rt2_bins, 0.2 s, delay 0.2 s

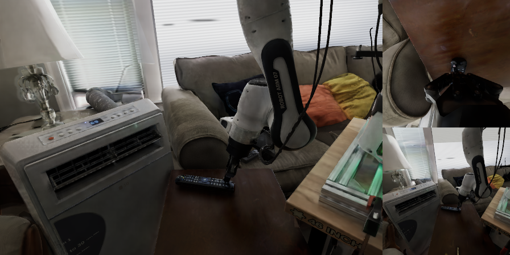R 351 221 42, 21 13 -97, -51 86 0, 0. Camera 2 691 524, 66 -60 -44, -69 -72 -6

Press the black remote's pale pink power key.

0 129 127 140 128 128 128 254
